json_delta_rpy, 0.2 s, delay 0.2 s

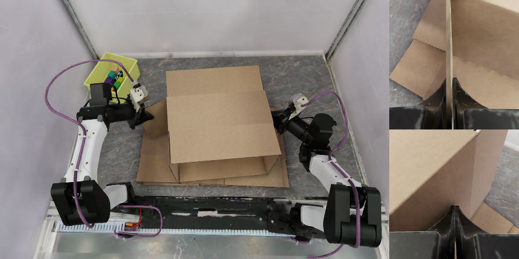R 341 -174 184, 66 75 -8, 75 -66 -2, 0. L 277 239 204, 49 -72 -49, -83 -56 -1, 2. Camera -166 -6 977, 46 10 -88, 13 -99 -4

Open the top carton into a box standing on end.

{"right": {"position": {"x": 0.4, "y": 0.2, "z": -0.1}, "rotation": {"roll": -0.2, "pitch": 0.2, "yaw": 0.0}}, "left": {"position": {"x": -0.1, "y": 0.3, "z": -0.4}, "grip": 0.00}}
